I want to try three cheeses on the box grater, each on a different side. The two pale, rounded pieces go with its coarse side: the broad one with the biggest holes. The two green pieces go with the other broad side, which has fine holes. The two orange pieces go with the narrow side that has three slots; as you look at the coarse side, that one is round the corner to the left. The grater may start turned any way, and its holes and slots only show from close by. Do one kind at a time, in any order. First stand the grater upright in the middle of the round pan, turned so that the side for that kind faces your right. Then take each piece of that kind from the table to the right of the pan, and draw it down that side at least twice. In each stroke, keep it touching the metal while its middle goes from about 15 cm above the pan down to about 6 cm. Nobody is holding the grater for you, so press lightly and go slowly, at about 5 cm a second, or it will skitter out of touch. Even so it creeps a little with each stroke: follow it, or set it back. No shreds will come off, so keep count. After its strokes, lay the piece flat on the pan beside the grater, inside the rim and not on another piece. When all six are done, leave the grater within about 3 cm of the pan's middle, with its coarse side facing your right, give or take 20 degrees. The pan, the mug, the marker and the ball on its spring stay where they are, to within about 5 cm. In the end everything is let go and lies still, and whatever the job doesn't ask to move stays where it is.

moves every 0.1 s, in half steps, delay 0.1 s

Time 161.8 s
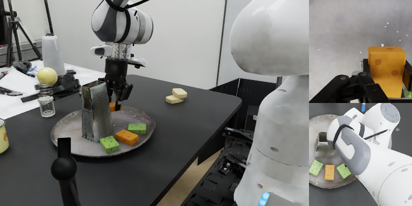C523 R462589445489598484584500446041e537449394

R501526532
R503518532
R506510529
R510504525
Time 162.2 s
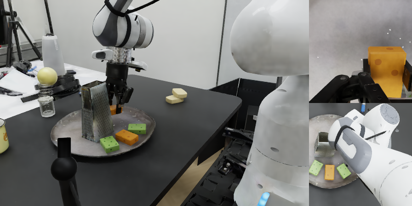C523 R462591447489598484584500445041e536451396

R514500521
R518498520
R520496520
R519496518502496496490
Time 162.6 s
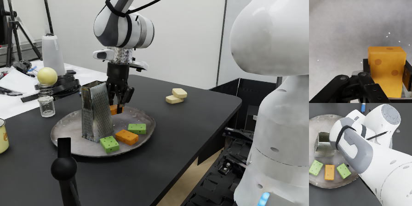C523 R463592447489598484583500445041e536451396

R517496515502494496490
R513496513502494496490
R513496511502494496490
R513496511502494496490
R513496511502494496490
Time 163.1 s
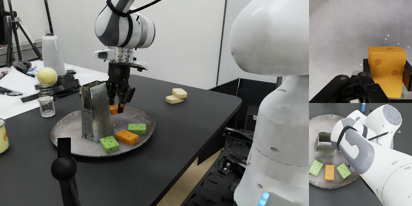C523 R464592448490598485583500445041e537451397

R511496511502494498490
R509494509
R506494504
R502496500
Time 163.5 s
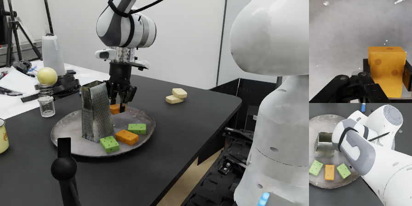C523 R466591449491599486584500446041e537451397

hold
hold
R496500498
R496500498
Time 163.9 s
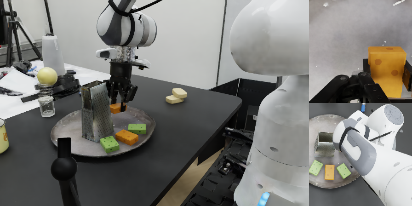C523 R466591449491599485585500447041e537451396

hold
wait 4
R491500511502492498490
R484500525506484498490
R464498551514464495490
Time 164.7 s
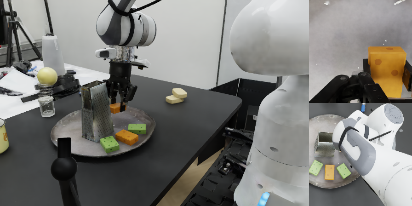C523 R465590450492599486586500450041e537451397

R444500572521448494490
R424506570523434492490
R411514563523426490490
R397522528515422493490
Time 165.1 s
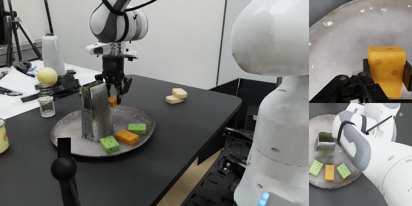C523 R458587459498600497598501478041e533454398

R390526499508418497490
R399536480502426498490
R412544473500436500490
R439558483498458500490
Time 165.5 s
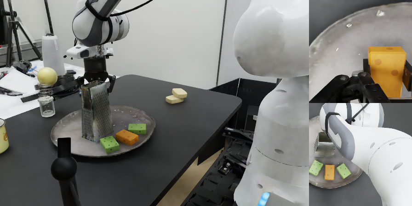C523 R444589457501600500599499517041e526460400

R460570493498476502490
R476568502498490502490
R482562505
R481554507
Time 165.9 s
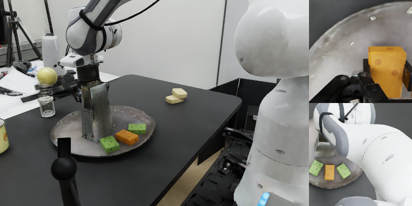C523 R441596455502600499597499525041e524465402

R481548507
R483538507
R484530505
R486522503
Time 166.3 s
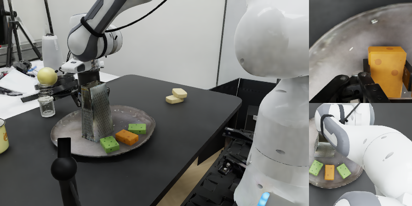C523 R441600455502600498597499525041e523468404

R486518501
R486518501
R486518501
R486518501
R486518501
R488516499502498502514
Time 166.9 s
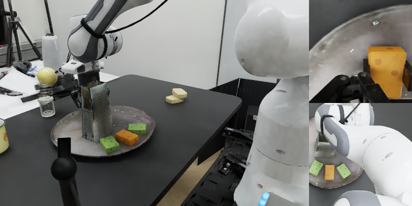C523 R440601456501600499597499526041e522468404

R492512499502498500514
R496506502502498500514
R498500504500500500509
R500498504
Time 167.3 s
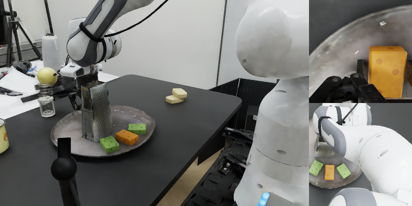C523 R439602455501600500596500527055e521469404

hold
hold
hold
R502502496
